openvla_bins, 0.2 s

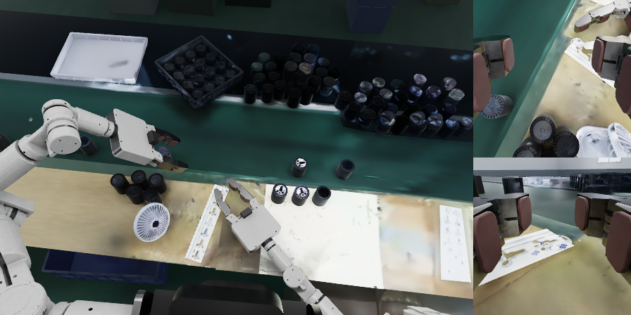R -54 124 1334, -59 -68 44, 81 -49 33, 60. L -207 -10 1162, 53 23 82, 30 85 -43, 101. Camera 1278, 1 -48 -88

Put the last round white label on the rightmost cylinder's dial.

128 128 128 128 128 128 145 128 128 128 128 128 128 252
